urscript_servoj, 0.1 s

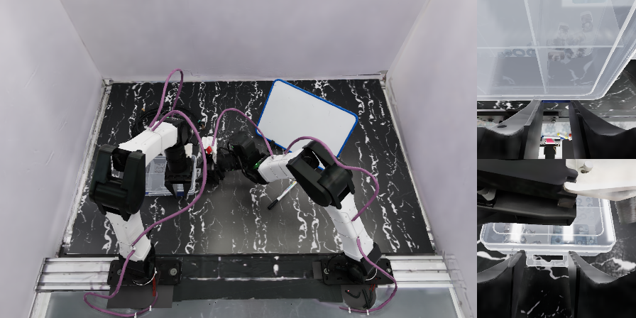R joints 45 129 72 37 -44 -13, 308 165 43, -2 97 -25, 100 2 -1, 42. L joints -16 106 73 -68 3 -16, 233 216 48, -20 0 -98, 0 -100 0, 26. Camera -182 29 957, 51 0 -86, 0 -100 -1
servoj([0.7885, 2.2492, 1.2524, 0.6470, -0.7671, -0.2263]) # right
rq_move(135) # right
servoj([-0.2778, 1.8541, 1.2656, -1.1870, 0.0476, -0.2766]) # left
rq_move(179) # left

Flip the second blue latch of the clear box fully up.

rq_move(168) # right
servoj([-0.2767, 1.8547, 1.2656, -1.1870, 0.0497, -0.2747]) # left
rq_move(188) # left
